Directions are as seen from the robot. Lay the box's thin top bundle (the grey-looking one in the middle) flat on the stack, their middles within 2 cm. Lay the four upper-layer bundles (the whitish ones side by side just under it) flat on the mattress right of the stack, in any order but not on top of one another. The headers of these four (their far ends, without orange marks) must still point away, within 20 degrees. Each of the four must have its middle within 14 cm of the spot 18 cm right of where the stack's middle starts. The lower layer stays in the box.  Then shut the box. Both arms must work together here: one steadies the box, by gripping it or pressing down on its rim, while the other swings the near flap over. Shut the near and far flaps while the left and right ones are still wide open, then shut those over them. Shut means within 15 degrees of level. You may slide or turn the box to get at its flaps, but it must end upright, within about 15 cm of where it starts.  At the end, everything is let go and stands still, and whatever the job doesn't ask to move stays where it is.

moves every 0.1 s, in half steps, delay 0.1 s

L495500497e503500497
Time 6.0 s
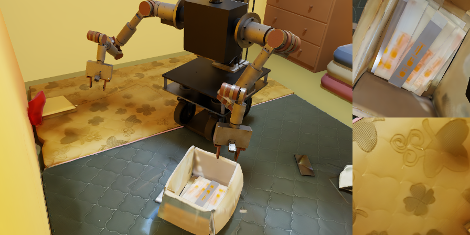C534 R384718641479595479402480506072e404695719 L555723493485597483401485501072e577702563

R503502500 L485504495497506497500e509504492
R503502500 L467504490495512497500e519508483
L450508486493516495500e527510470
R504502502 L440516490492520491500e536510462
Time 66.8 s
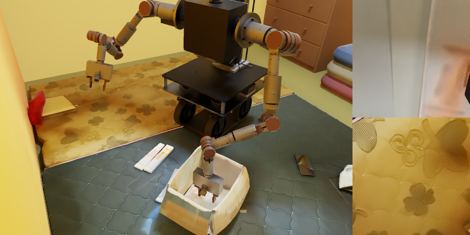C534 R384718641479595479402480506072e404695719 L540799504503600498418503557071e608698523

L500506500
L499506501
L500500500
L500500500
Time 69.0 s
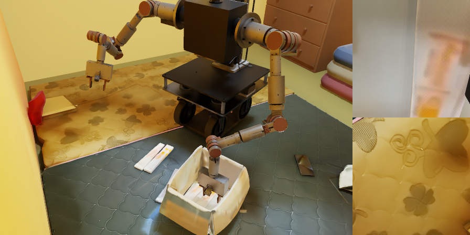C534 R384718641479595479402480506072e404695719 L544794502502600499420502560072e614696520

L471480518501506504500
L493496504
L500504500
L500504500
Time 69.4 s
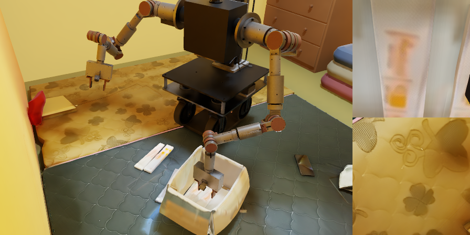C534 R384718641479595479402480506072e404695719 L539790505499600500423499564072e612696520

L500500500
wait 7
L499518499e493504507
L500550497e479508516
L500554500500498497500e475510517
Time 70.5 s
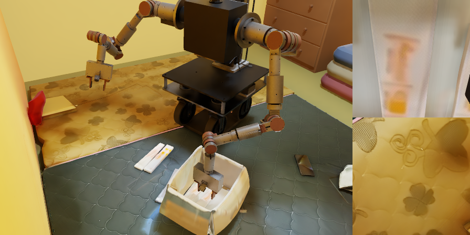C534 R384718641479595479402480506072e404695719 L539795504499600500423499564072e611696521

L501528501e484504509
L499504501
hold
hold
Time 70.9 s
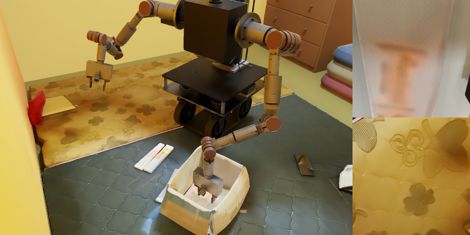C534 R384718641479595479402480506072e404695719 L539799505501600500422500563072e608697523

hold
L500502500500500500485
L500504500500500500485
L500506500500500500495
L500506500
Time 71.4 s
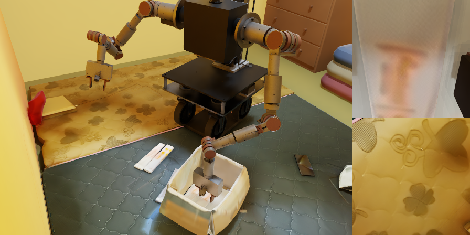C534 R384718641479595479402480506072e404695719 L539800504501600500422500563058e608697523

L500504500
L500504500
L500506500
L499506501
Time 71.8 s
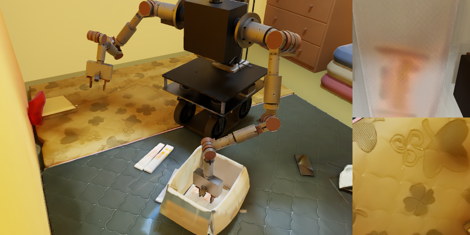C534 R384718641479595479402480506072e404695719 L539801504501600500422500563058e608697523

L499506501
L500500500
L500500500
hold
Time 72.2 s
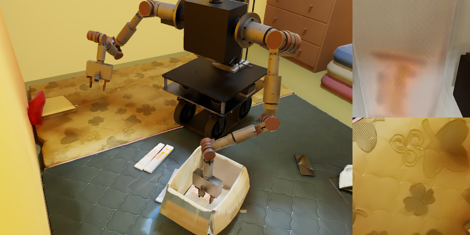C534 R384718641479595479402480506072e404695719 L538801504500600500422500563058e607697523

hold
L500500500500500500478
L500500500500500500478
L500500500500500500492
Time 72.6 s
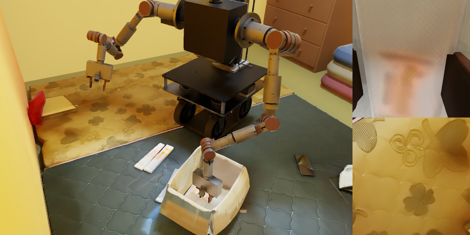C534 R384718641479595479402480506072e404695719 L538801504500600500422500563043e607697523

L500500500500500500494
L500500500500500500494
L500500500500500500494
L500500500500500500504
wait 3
L500486500
L500470500
L495438491
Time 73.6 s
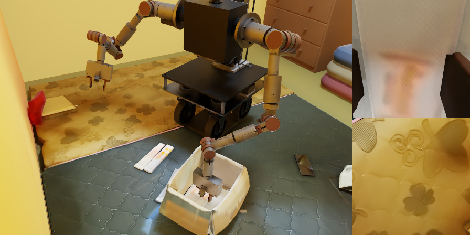C534 R384718641479595479402480506072e404695719 L538798504500600500422500563043e608696521

L491412484
L488404481
L484402476499498501500
L488400484
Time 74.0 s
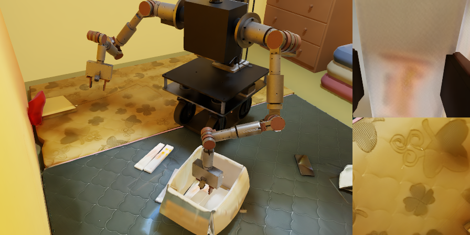C534 R384718641479595479402480506072e404695719 L537782502501600500422501563043e611693517

L492398491500498503500
L481404506501496504500
L469408522
L456418537503498506500
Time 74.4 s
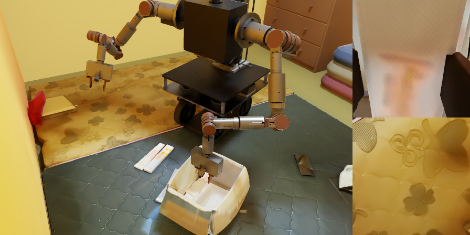C534 R384718641479595479402480506072e404695719 L535761502500600500421500561043e611688512

L444428545504498507500
L441434551505498506500
L438434553504498507500
L438436553504498507500
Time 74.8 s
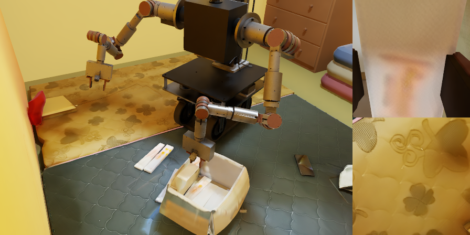C534 R384718641479595479402480506072e404695719 L522744513495600504419494559043e601686512

L439436555504498507500
L438436553504498507500
L438436553504498507500
L464462532
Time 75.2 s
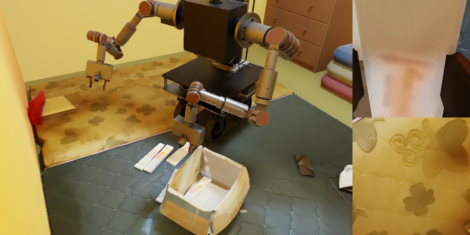C534 R384718641479595479402480506072e404695719 L511732523491599506419489557043e591684515

L490488509
hold
hold
L496508504e497502503
L479532516504498502500e492508512
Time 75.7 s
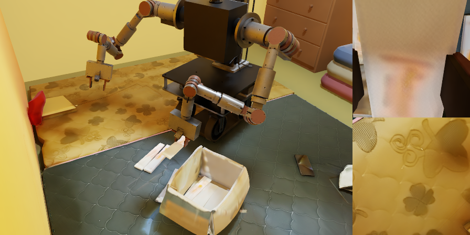C534 R384718641479595479402480506072e404695719 L507728526489599506419487557043e587684516

L464560532507494502500e487516525
L454588547508494503500e481524536
L447612561510494505500e478530547
L448628571508492503500e474532555
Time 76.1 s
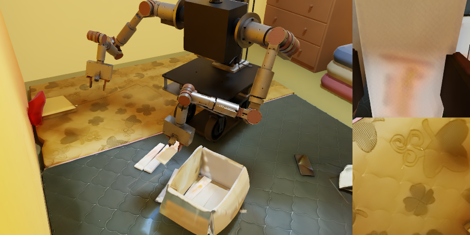C534 R384718641479595479402480506072e404695719 L498743533486598511417482553043e584687522

L450638579507492505500e473532562
L457640587505494506500e474532567
L468638590504498504500e476530570
L477628588503500506500e478526568
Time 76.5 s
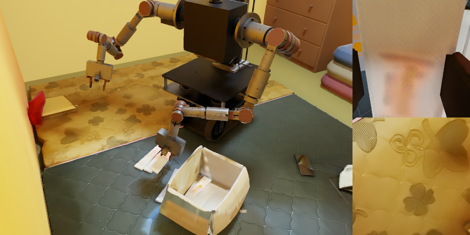C534 R384718641479595479402480506072e404695719 L487772549480597515415476547043e579694534

L486614583501500507500e482522564
L494596578501502507500e487518557
L498576566501504507500e489514548
L500554548e490508536
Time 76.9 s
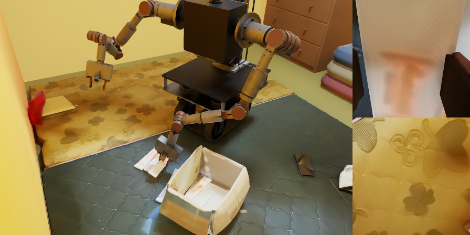C534 R384718641479595479402480506072e404695719 L484795565475595516417470548043e575698547

L501530528e493504522
L501510513e500502508
hold
hold
